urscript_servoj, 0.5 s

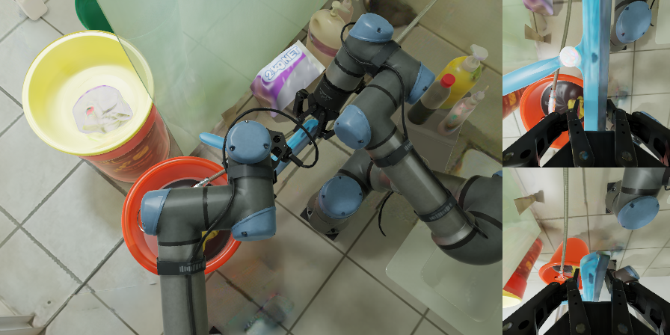R joints -94 -47 -106 -117 122 90, 162 -292 439, 4 52 -85, -100 7 0, 45. L joints -137 -81 -81 -108 90 46, 178 -92 448, 0 0 -100, -100 7 0, 48. Camera 9 110 1427, 19 -24 -95, -78 -63 0
servoj([-1.6340, -0.8253, -1.8422, -2.0355, 2.1230, 1.5692]) # right
rq_move(125) # right
servoj([-2.3915, -1.4063, -1.4163, -1.8897, 1.5746, 0.8056]) # left
rq_move(117) # left

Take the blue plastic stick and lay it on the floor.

servoj([-1.6333, -0.8239, -1.8422, -2.0335, 2.1230, 1.5692]) # right
rq_move(242) # right
servoj([-2.3800, -1.4120, -1.3528, -1.9471, 1.5739, 0.8182]) # left
rq_move(0) # left
